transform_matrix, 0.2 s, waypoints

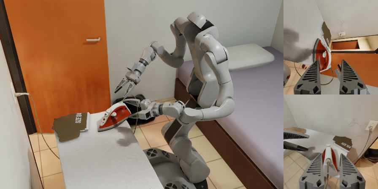R 477 -51 160, 75 40 -53, 48 -88 1, 75. L 480 112 157, 58 -73 -35, 16 -32 93, 94. Camera 892 1483 1237, -28 -78 -56, -94 34 0
right matrix: 0.461 0.478 0.747 0.477 0.260 -0.878 0.402 -0.051 0.849 0.009 -0.529 0.160; gripper: 0.075
left matrix: 0.800 0.158 0.579 0.480 0.596 -0.324 -0.735 0.112 0.071 0.933 -0.353 0.157; gripper: 0.094

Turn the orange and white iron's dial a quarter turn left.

right matrix: 0.461 0.505 0.730 0.482 0.276 -0.863 0.423 -0.036 0.843 0.006 -0.538 0.157; gripper: 0.076
left matrix: 0.817 0.176 0.550 0.487 0.577 -0.261 -0.774 0.098 0.008 0.949 -0.315 0.157; gripper: 0.095
